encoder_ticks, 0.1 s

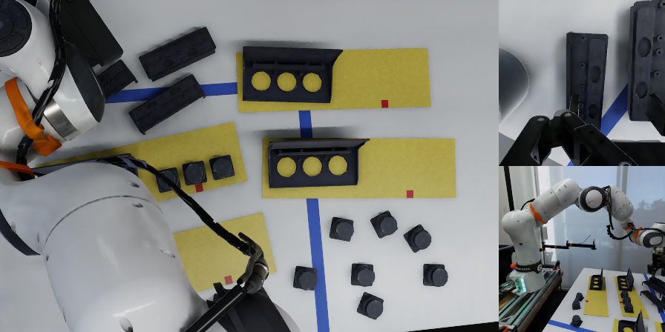R joints 21 57 4 -75 -3 140 -93, 702 321 79, 11 9 -99, -88 -46 -14, 70. Camera 458 72 966, 5 -7 -100, -11 -99 6
2290,2700,2088,1190,2018,3639,989,70

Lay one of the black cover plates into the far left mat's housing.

2320,2813,2071,1382,2011,3556,1025,70
